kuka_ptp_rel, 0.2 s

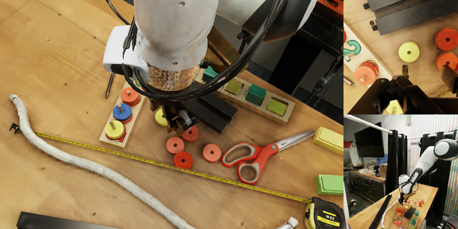R joints -13 37 12 -114 -23 151 24, 606 -11 60, 2 -7 -100, 13 99 -7, 46. Camera 766 185 555, -31 -34 -89, -74 68 0

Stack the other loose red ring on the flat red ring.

PTP_REL {A1 3.87, A2 2.12, A3 0.45, A4 3.15, A5 -4.87, A6 -3.65, A7 -7.25}
GRIP(43.1)
